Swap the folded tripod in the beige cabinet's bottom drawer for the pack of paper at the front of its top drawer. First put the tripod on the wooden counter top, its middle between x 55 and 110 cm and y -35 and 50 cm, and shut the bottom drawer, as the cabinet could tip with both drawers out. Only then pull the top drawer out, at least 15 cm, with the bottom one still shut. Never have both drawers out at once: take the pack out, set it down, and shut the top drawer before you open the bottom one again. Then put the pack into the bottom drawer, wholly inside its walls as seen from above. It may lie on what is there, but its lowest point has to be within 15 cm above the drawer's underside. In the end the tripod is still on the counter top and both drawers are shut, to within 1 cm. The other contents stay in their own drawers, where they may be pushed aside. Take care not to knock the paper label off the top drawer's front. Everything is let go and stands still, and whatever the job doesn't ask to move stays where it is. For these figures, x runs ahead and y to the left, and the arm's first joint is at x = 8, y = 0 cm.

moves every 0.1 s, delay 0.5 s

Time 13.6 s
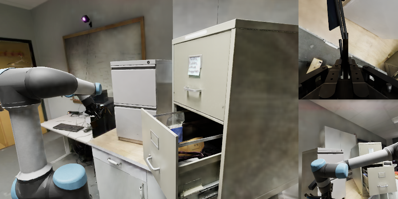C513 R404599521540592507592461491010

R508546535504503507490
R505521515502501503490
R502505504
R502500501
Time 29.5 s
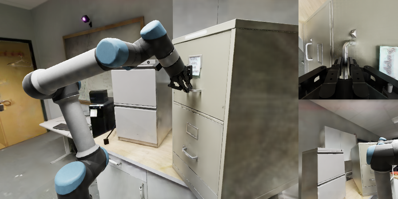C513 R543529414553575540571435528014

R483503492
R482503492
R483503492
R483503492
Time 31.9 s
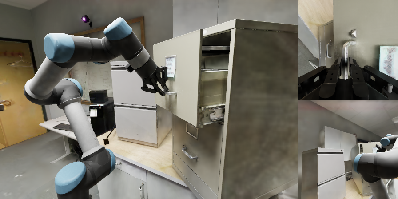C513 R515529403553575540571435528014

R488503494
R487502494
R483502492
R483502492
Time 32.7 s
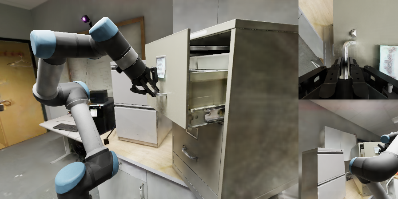C513 R505529399553575540571435528014

R488502494
R492502496
R495502498
R497501498499501500508
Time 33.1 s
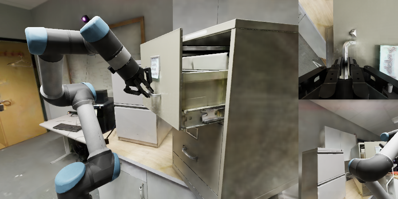C513 R499529397553575540571435528014

R499501499499500500508
R491491494499500500507
R482480489
R474465484498501501500
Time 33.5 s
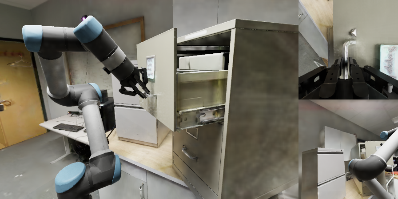C513 R496529395553575540571435527014

R473460485497501502500
R481450488494502505540
R490444491492502506540
R500438494490503507540
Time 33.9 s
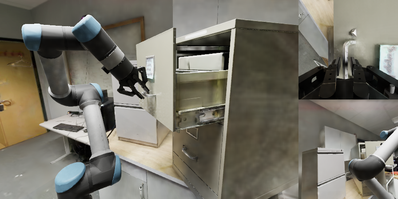C513 R494528394553575540571435528022

R502437495489503506540
R509440497490503504533
R514443498491502502521
R524450502493502500510
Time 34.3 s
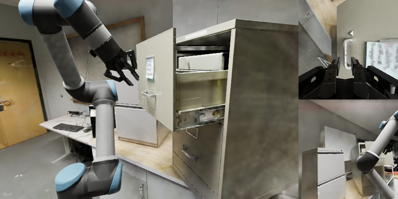C513 R486509389550580534574441531035

R530453505493502499500
R538460511495502497500
R542462514495502496500
R545466519496502494500
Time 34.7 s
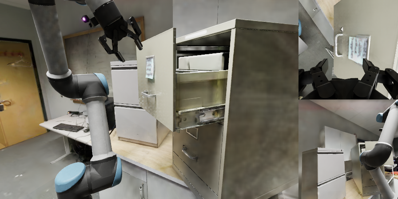C513 R487490388546586523578448535074

R545465521496503493500
R529478515498502495500
R512490507
hold
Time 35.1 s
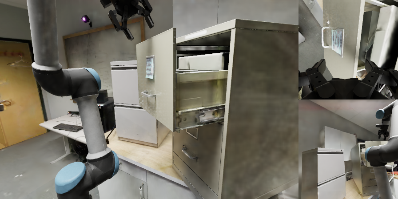C513 R498474390548586515578450537079

hold
hold
hold
R513505501500500501500
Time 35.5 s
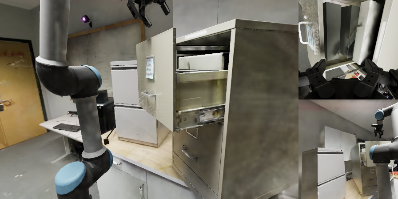C513 R512463396554583510576446537079

R544518508501499505500
R572532520501499508500
R570534525501499508500
R539520517500500504500
R512507506
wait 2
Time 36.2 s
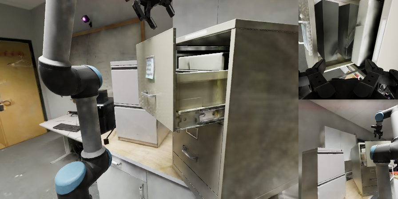C513 R520467398552585511577448537079

hold
hold
R496523504499501509500
R481571511496503529500
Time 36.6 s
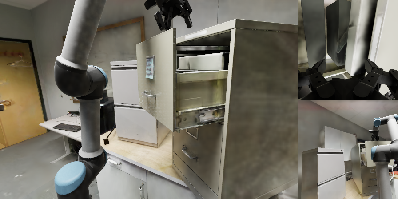C513 R533473403547587511580452537079

R462608518491504546500
R457597516489503543500
R473550508493501523500
R492514502498500507500
hold
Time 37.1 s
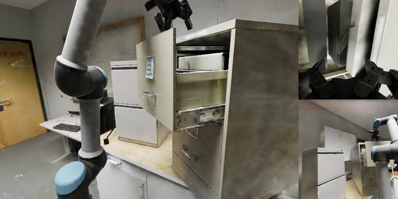C513 R533478404541590510583458537079

hold
hold
hold
R500505499
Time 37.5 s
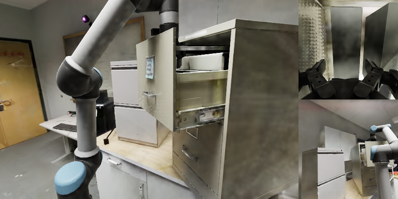C513 R521506408501600500593500536079

R501511497
R501515497
R502514496
R502514497
R502514496
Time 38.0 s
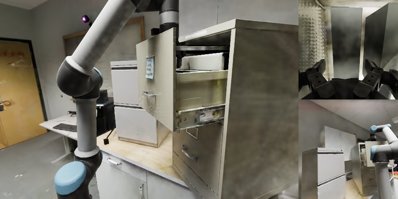C513 R521506408500600500593500536079

R501514496
R501514496
R502514496
R502514496
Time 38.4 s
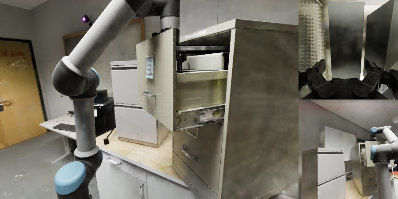C513 R522511407500600500593500536079

R501509497500500499489
R500504499500500499489
R500499500500500500472
R500498499500500500482
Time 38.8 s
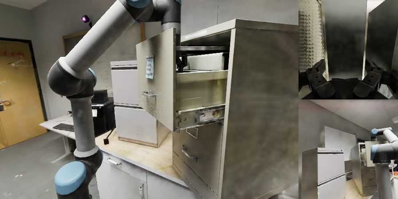C513 R523517406500600500593500536079

R500498499500500500460
R500498500500500500460
R500498500500500500460
R500497500500500500460
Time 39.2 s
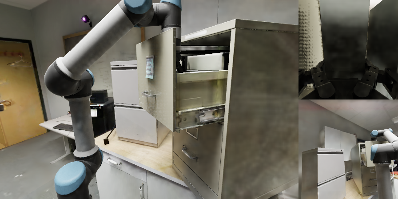C513 R523520406500600500593500536067

R502486500499500499460
R504475502498500499460
R506466503498500498490
R505466504498500498490
